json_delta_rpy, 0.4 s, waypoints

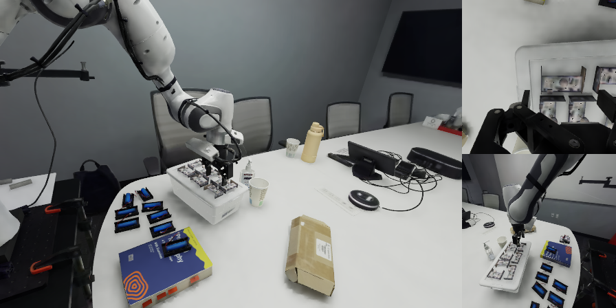R 639 37 178, -1 -1 -100, -26 96 -1, 88. Camera 293 -611 664, 47 76 -45, 87 -49 8

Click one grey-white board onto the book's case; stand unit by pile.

{"arm": {"position": {"x": 3.0, "y": 3.7, "z": -42.6}, "rotation": {"roll": 0.6, "pitch": 0.1, "yaw": -0.2}}}
